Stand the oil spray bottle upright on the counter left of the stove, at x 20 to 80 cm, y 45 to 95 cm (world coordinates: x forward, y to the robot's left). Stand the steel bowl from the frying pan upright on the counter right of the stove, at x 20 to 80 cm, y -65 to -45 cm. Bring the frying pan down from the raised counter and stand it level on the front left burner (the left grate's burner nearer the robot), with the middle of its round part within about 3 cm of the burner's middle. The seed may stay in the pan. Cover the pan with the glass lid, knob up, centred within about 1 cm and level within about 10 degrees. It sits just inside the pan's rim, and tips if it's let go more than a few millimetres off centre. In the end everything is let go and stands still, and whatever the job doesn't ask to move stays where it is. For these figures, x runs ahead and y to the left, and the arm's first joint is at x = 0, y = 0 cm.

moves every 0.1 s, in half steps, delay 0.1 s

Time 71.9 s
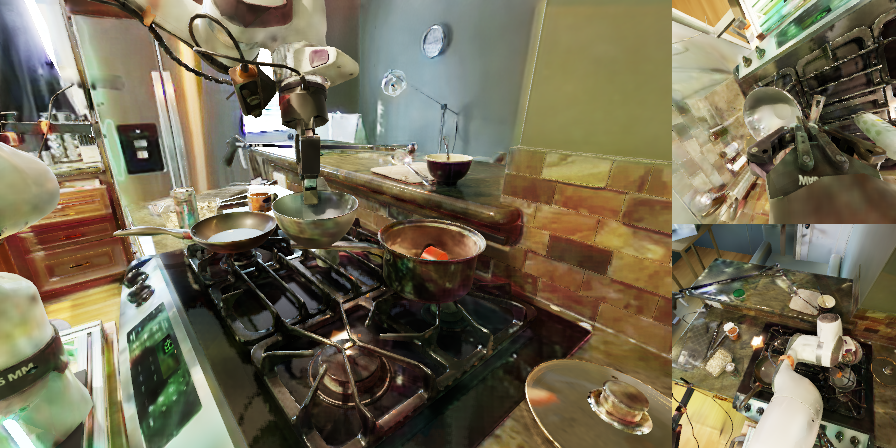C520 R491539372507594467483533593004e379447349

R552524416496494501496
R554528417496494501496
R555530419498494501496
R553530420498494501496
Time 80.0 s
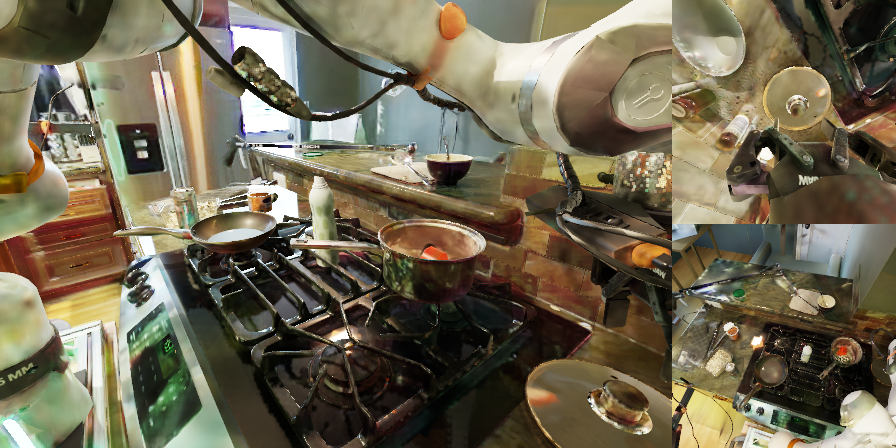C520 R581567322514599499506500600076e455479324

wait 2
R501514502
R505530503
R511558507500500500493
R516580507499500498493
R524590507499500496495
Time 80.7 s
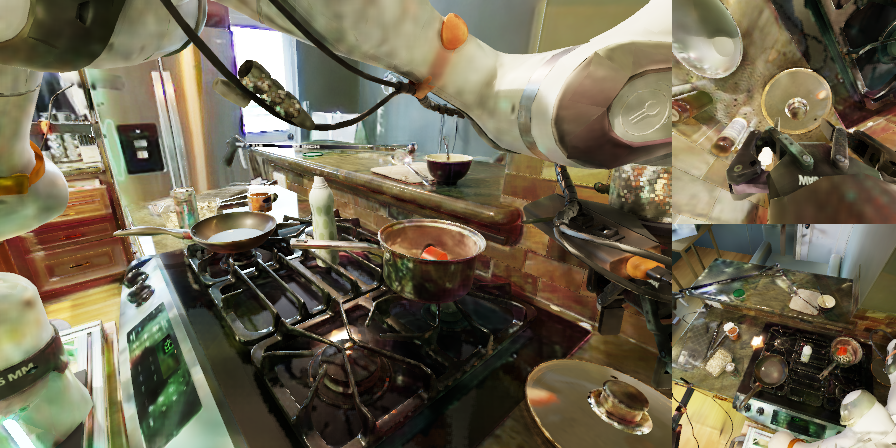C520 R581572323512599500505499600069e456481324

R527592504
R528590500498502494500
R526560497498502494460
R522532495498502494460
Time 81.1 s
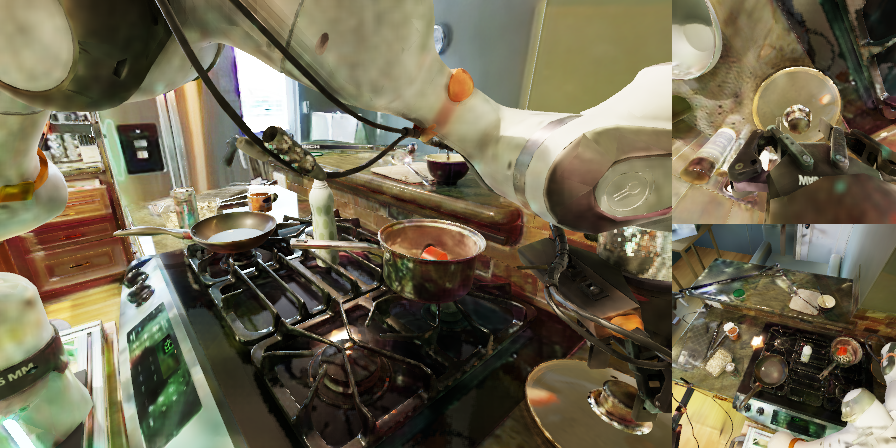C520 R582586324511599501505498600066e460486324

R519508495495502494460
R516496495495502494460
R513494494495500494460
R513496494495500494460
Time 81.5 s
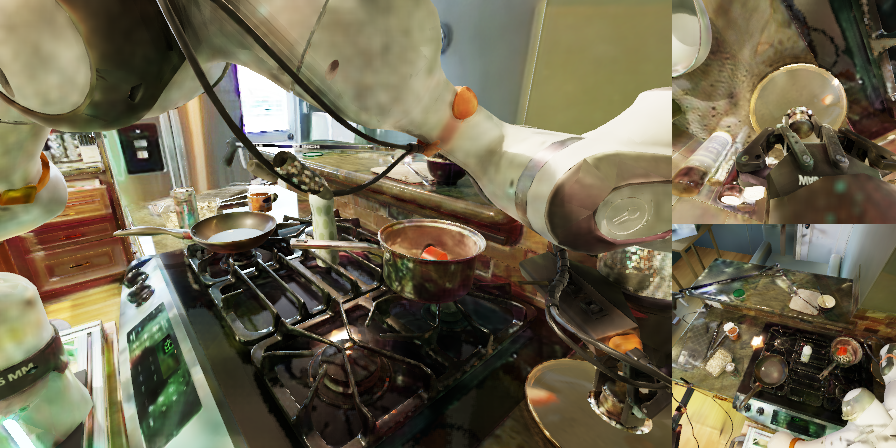C520 R583588324512599501505498600043e461489324

R512496495496502495460
R507498496497502497460
R504498499
hold
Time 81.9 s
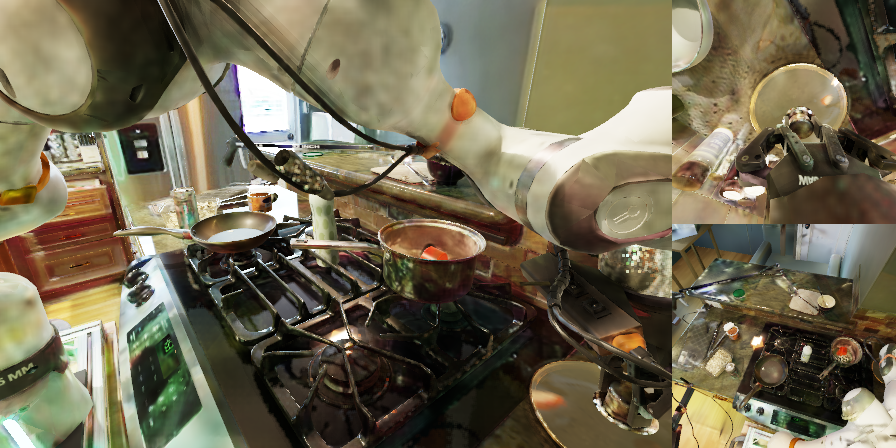C520 R585587323514599499505500600043e461489324

hold
hold
R501484502
R501468502
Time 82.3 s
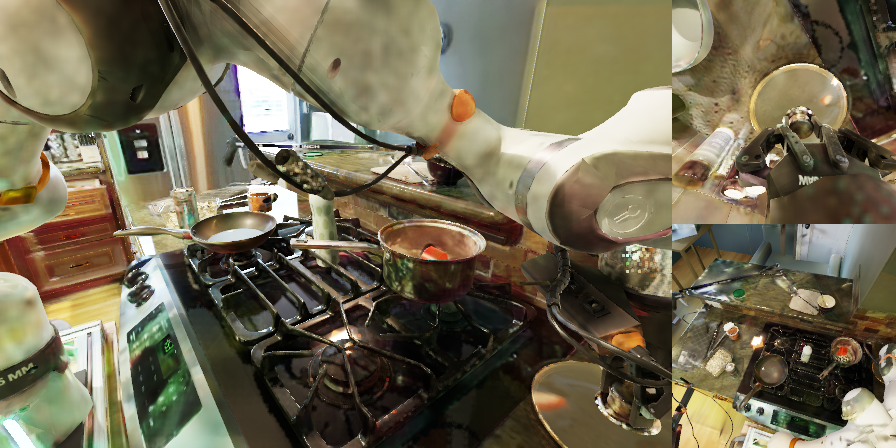C520 R585587323514599499505500600043e461489324

R498432501
R496398501
R478366505
R461344509
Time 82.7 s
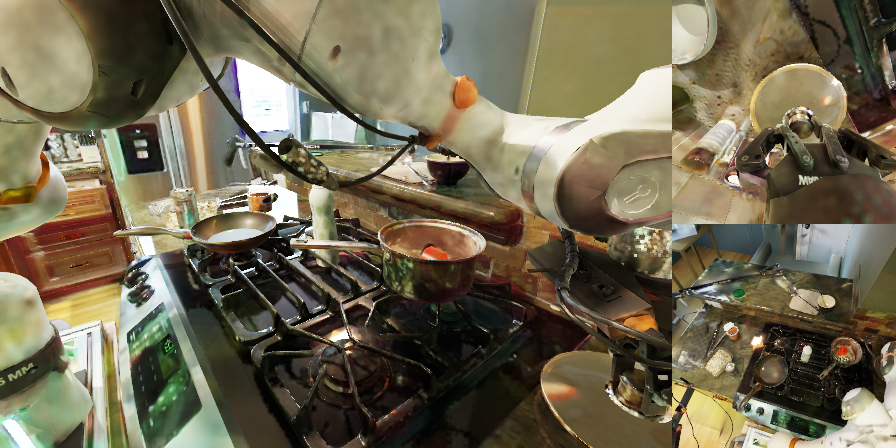C520 R587579323516599499506500600043e460486324

R434340520
R412346528
R393362536502500506490
R378374540504500507490
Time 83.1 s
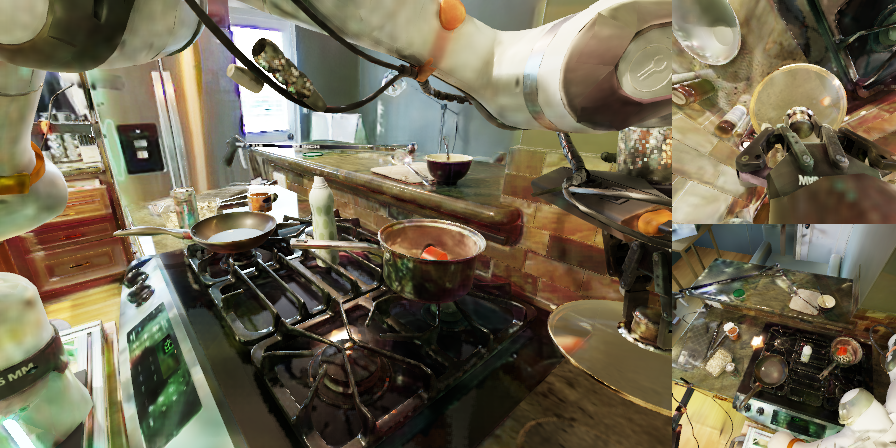C520 R584556326518598498505502600043e453476326

R377392536504500507490
R382406532505500509490
R404440519504502507490
R426468511505502506490
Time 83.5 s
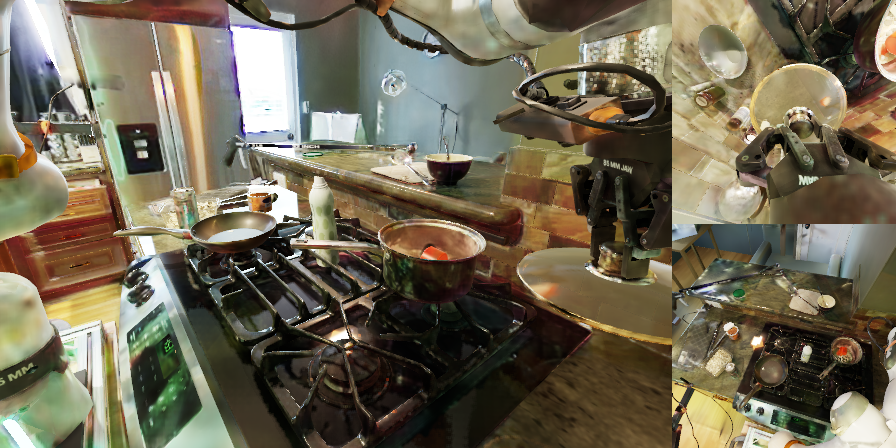C520 R574542331517598497505502600043e444466328

R444490504505502506490
R456500503505500506490
R464498504507500505490
R468494505507500505490
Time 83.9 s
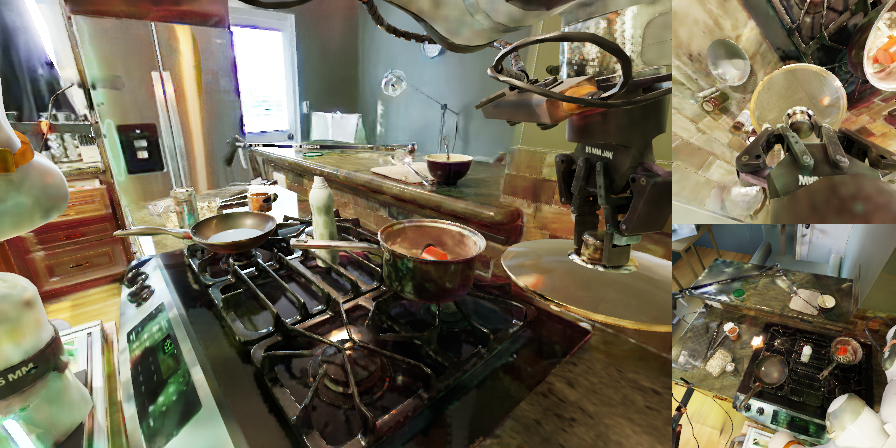C520 R570541331515599497506502600043e440463329

R473490504
R478488502
R484492503
R491496502
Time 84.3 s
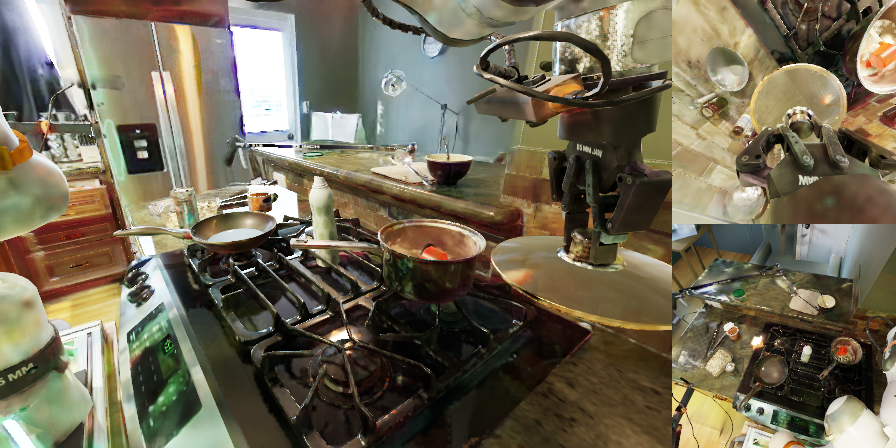C520 R567540331515599499507500600043e438461329

hold
R502504499
R504504499
R506504498
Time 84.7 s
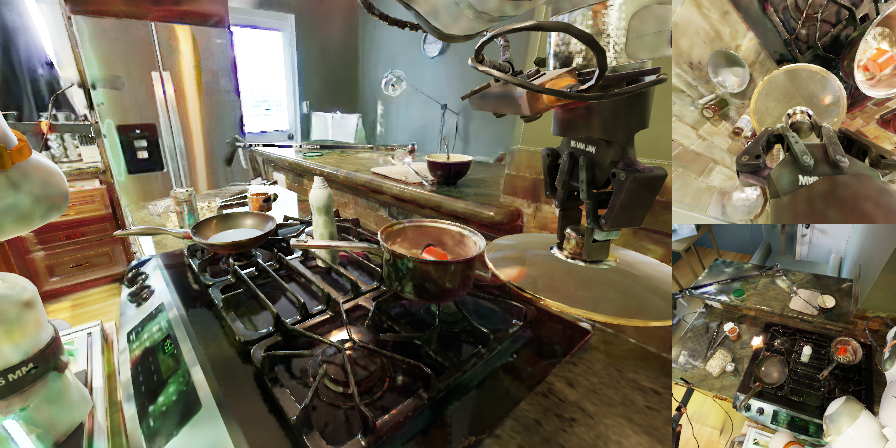C520 R565540332514599499505500600043e437461329

R507502499
R506502501
R506502501
R506502501
R506502501
R506502501
R506502501
R507500502
R507498502
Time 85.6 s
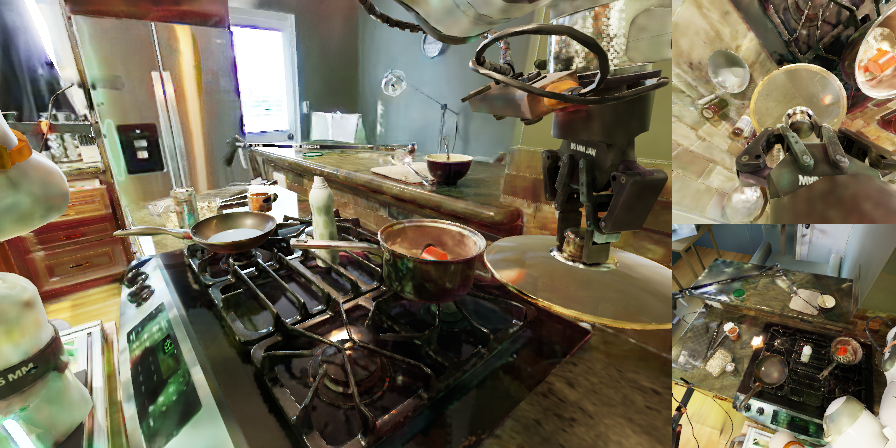C520 R565540331513599500505500600043e438461329

R507498502
R506498501
hold
hold
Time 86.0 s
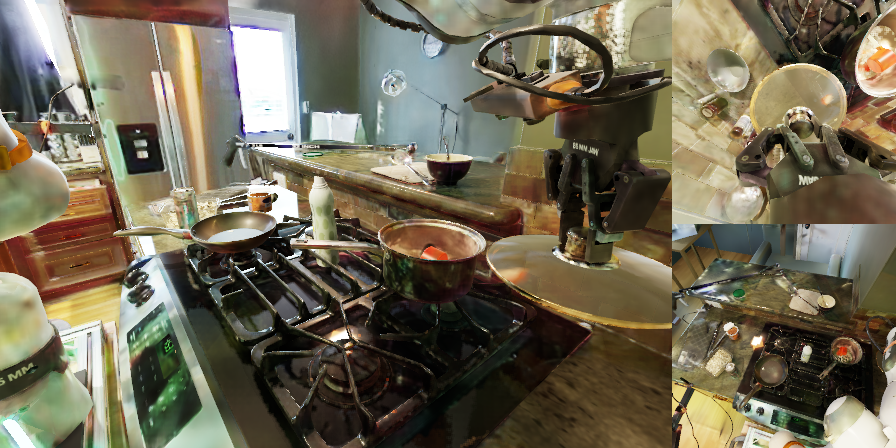C520 R566540331514599500505499600043e438461329

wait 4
R472498513
R445498527500502500490
R440498528
R420496532
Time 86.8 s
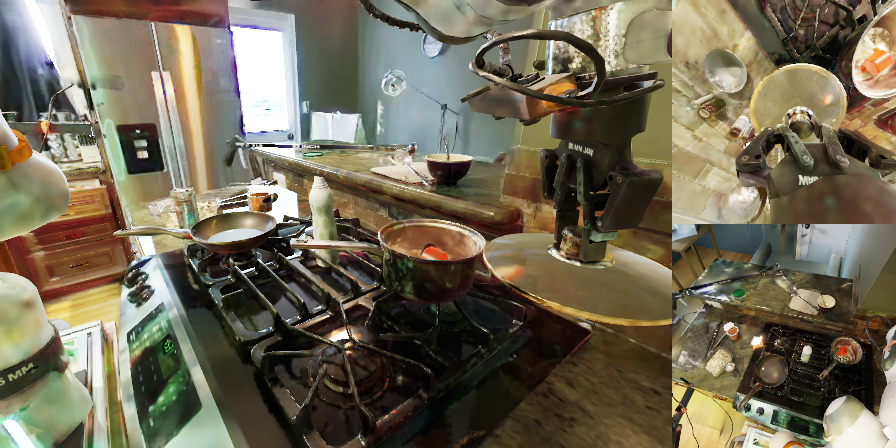C520 R564540335513599501505498600043e436460330

R407494532497506497490
R396494534496508495490
R386496534496510495490
R380496534496512495490
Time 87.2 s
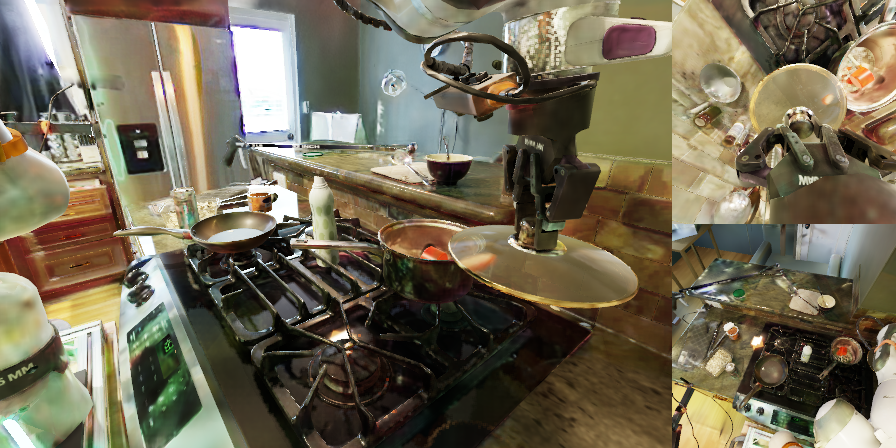C520 R556540340512599502504498600043e429455332

R379498532496512495490
R380500531496512495490
R382500529496512495490
R385502530496512495490
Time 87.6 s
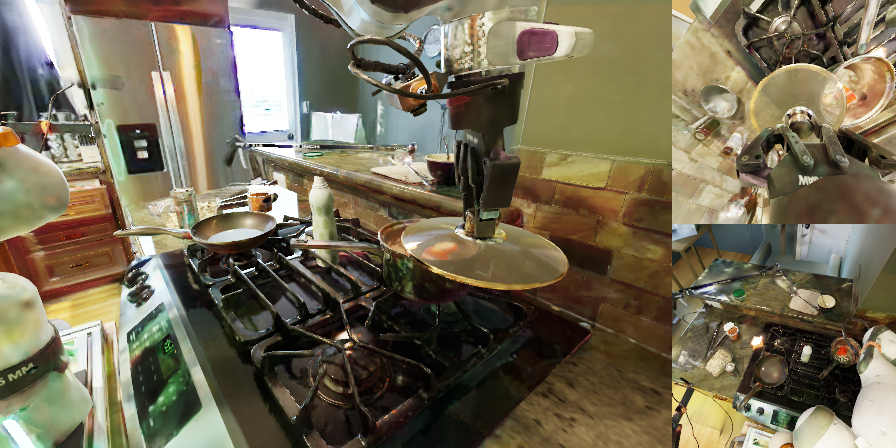C520 R540539348511599502506498600043e416449337

R385502530495512494490
R386502528495512494490
R386502528495512494490
R388502527496512493490
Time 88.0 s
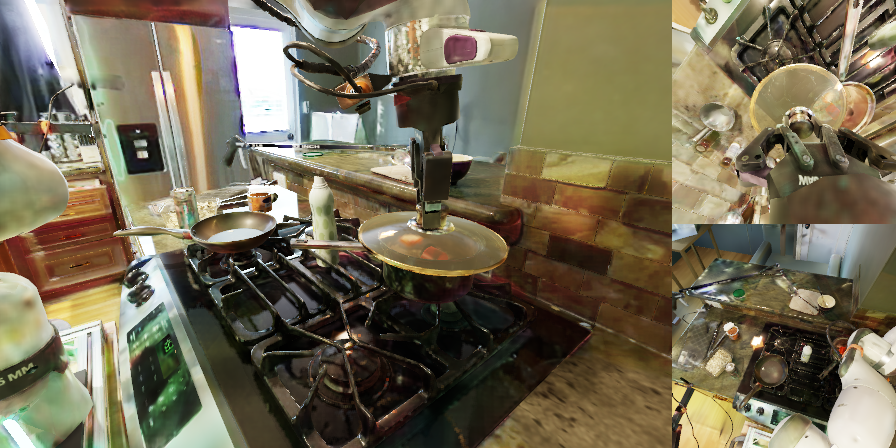C520 R528539354511599501507498600043e405447341

R389502526496512493490
R391502525496512493490
R393502523496512493490
R393502523496512493490
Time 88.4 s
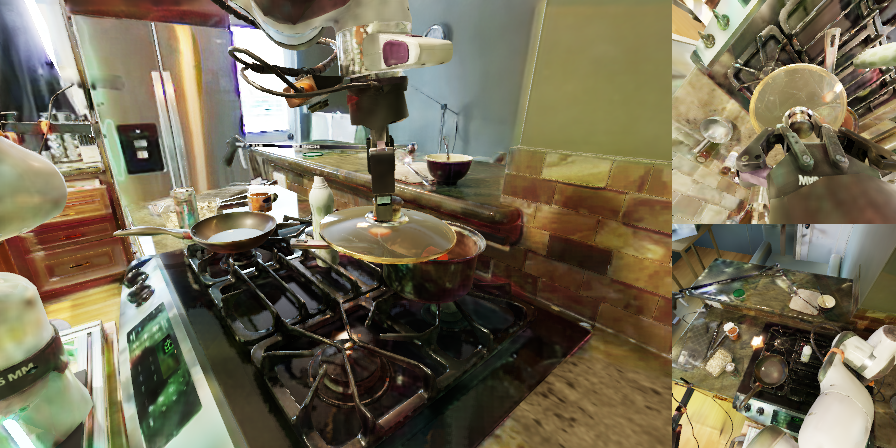C520 R513539362510599501509498600043e391446345

R393502523496512493490
R393504523496514493490
R391504522495514494490e379520506
R392504519496514495490e380524502
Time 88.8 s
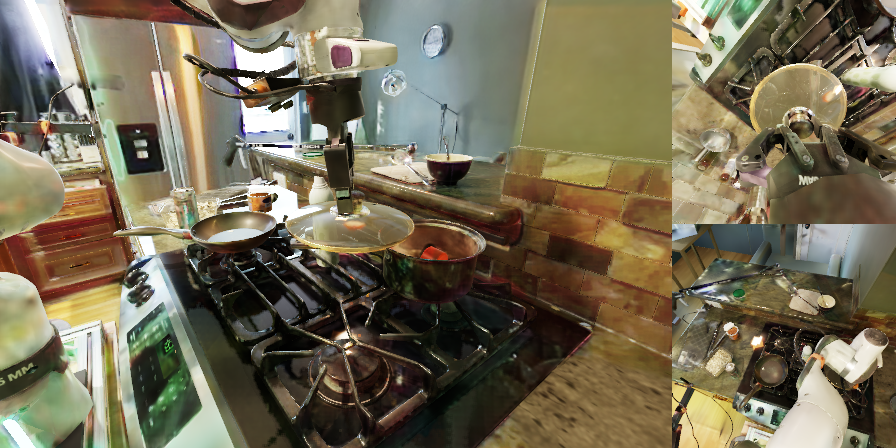C520 R500539370511599501511498599043e378447347

R389504519496514495490
R390502518499514496490
R393502515499514496490
R395504517498512494490
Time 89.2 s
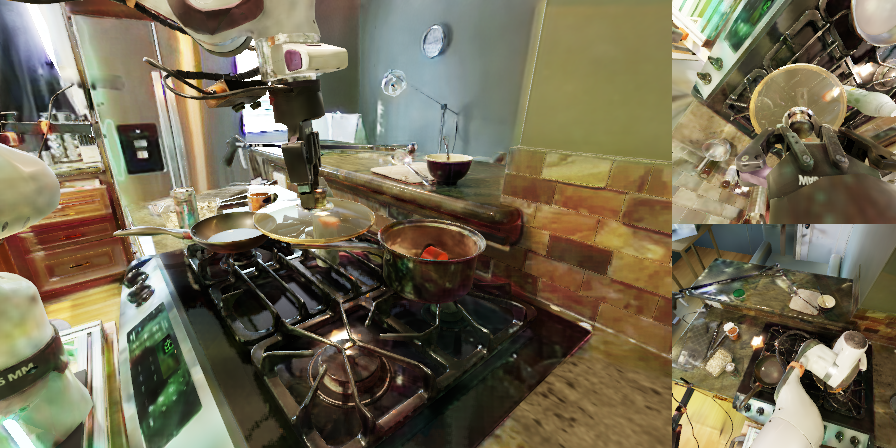C520 R486538377511599501512498599043e365450347

R397504520496512495490
R398506521496514495490
R402508523496514495490
R408512526498514494490
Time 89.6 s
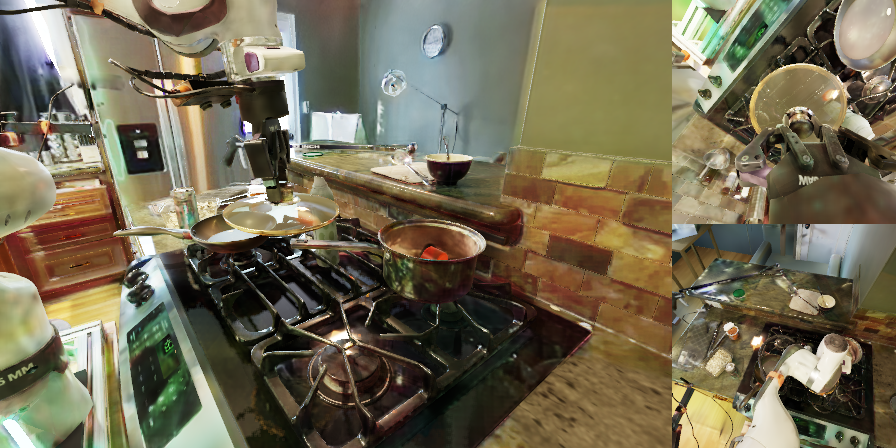C520 R472538384511599500514499599043e354454345

R413514527498514494490
R420516532498516494490
R424518536498516494490
R431520539498516494490
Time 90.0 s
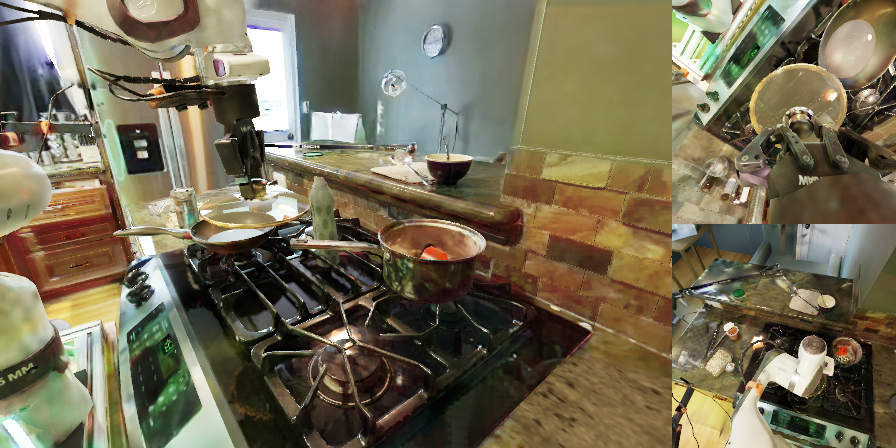C520 R460539394511599500515499599043e346458343

R439524545499514496490
R448526547499514496490e478514489
R457528551499516496490
R467530558499516496490
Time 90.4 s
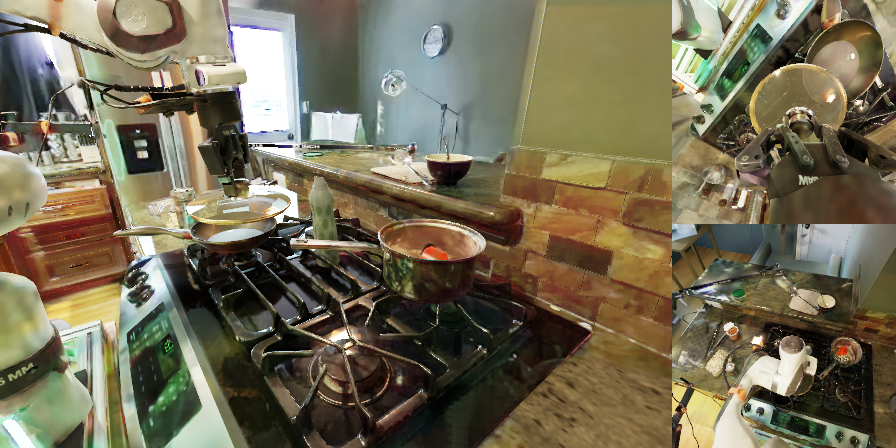C520 R450542404511599499517499599043e342460342

R480530568499514496490
R490530576500514497490
R496532581502514499490
R502536584502514499490
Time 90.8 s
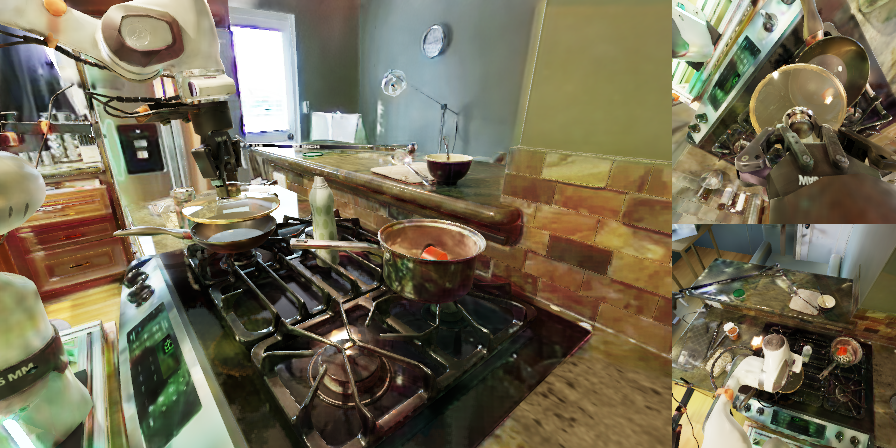C520 R444546416512599498519500598043e344459343

R507534577502514499490
R512528555502514499490
R516526544502514499490
R518524537503512497490
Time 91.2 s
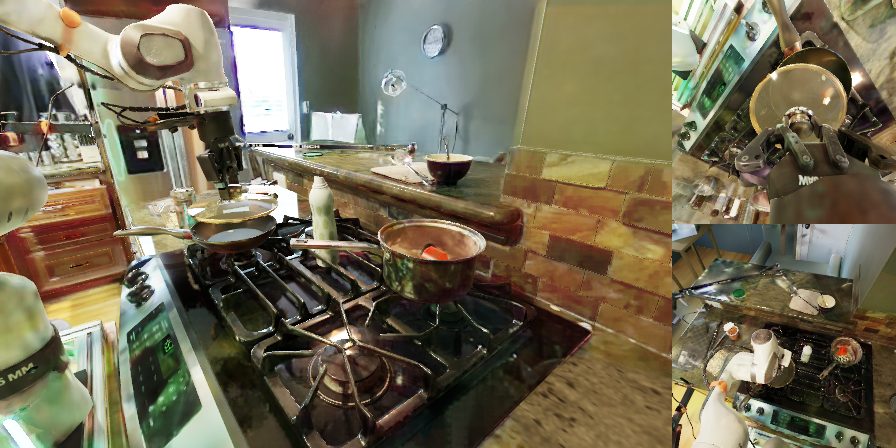C520 R441550426512599498520500598043e349457347

R518526532503512497490
R517524527502512496490
R518520519500512497490
R519518513500512497490
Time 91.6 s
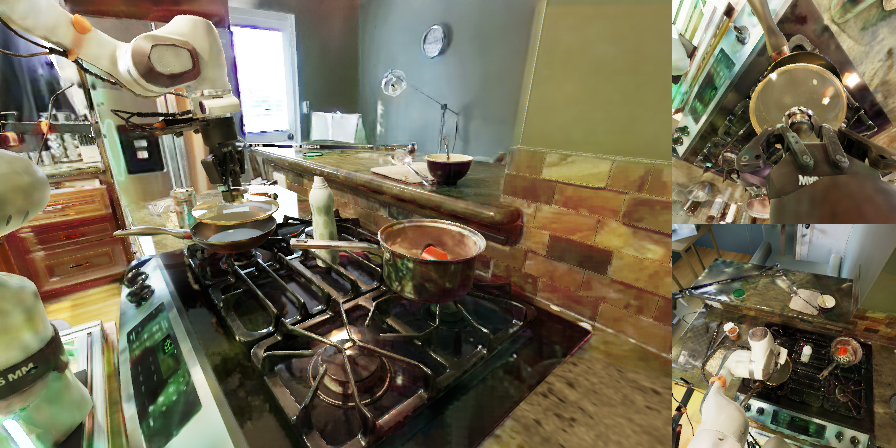C520 R440553432511599498521499598043e353455350

R522518508502512496490
R522518505501510494490
R524518504501510494490
R521518504499510496490
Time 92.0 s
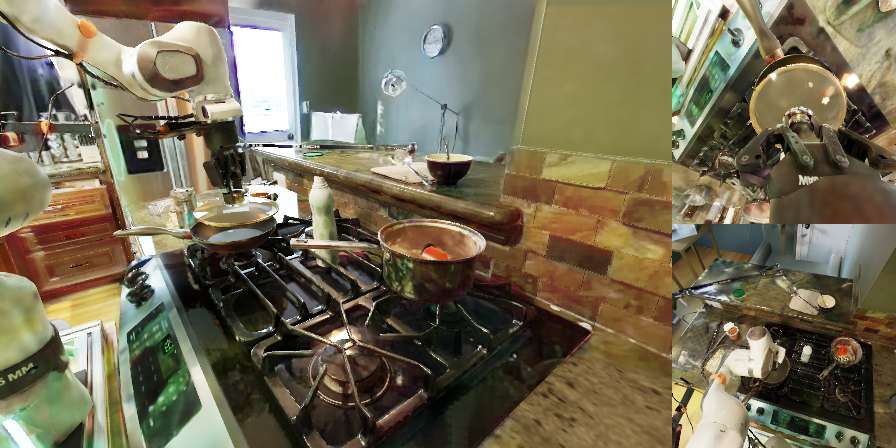C520 R440555435511599499521499598043e355454352

R523516499499510496490
R523512497501510494490
R525508493501510494490
R525506490499510493490
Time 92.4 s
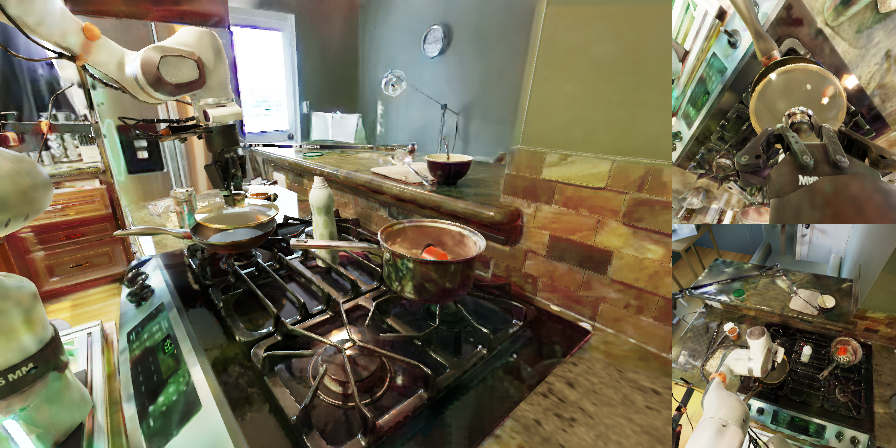C520 R440557436510600499521499598043e357454353

R525506490499510493490
R525504490499510493490
R521504488498508494490
R515504487499506496490
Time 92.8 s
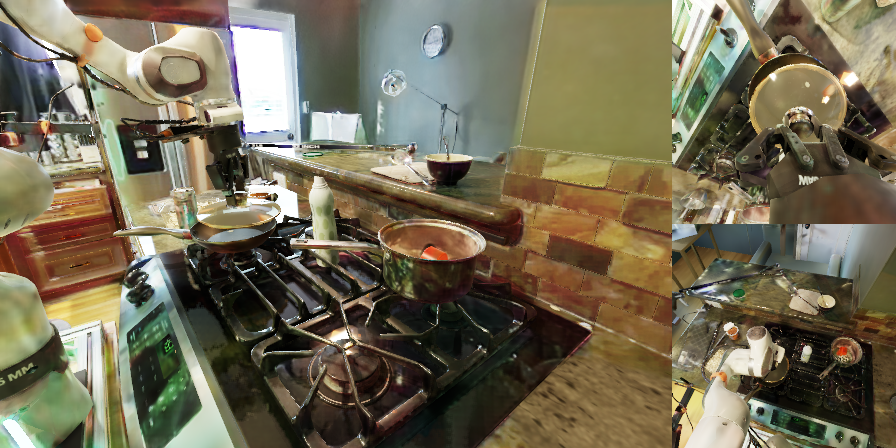C520 R442557436511599499525498597043e357454354

R510504490
R505502491
R502502493
R501500494
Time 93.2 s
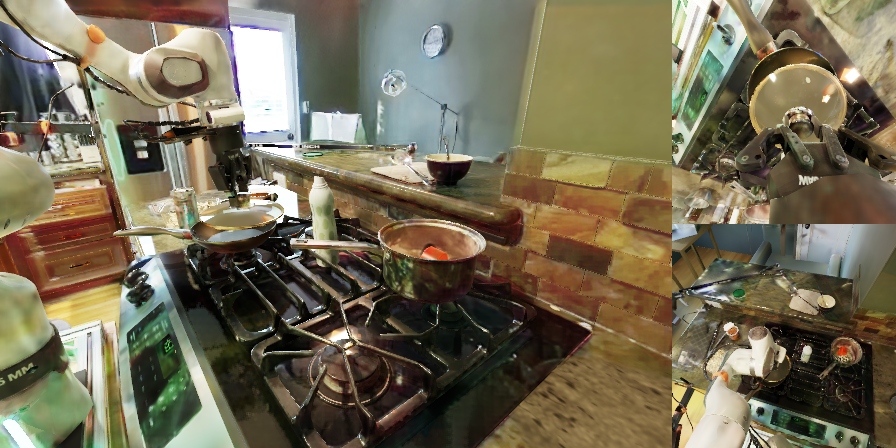C520 R443557435512599499526498596043e357454354

hold
hold
hold
hold
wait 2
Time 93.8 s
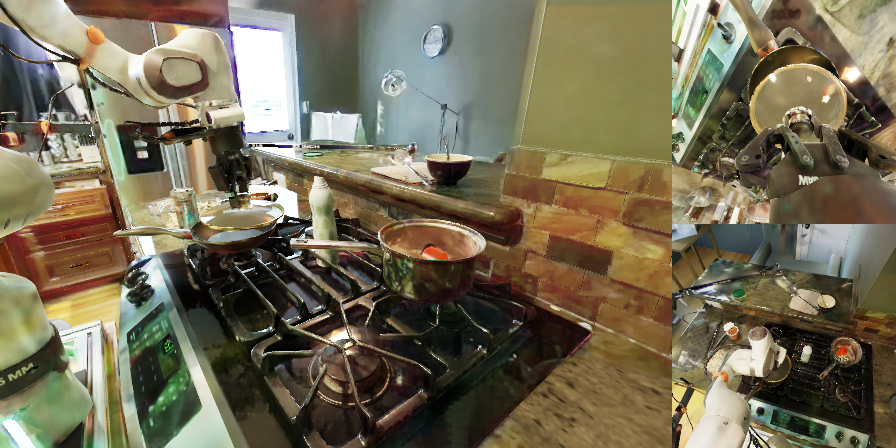C520 R443557435513599498526498596043e357454354

hold
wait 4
R488508502
R476514502
R478514502
